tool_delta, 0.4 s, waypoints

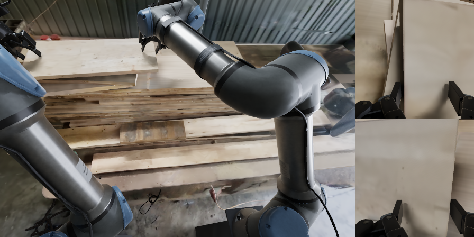R -90 491 719, -35 93 6, 91 33 26, 62. L -575 497 623, 29 93 21, 93 -33 17, 62. Camera 849, 7 82 57, 100 -9 0

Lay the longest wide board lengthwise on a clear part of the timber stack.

R496517488502502497499 L497535507499501499499
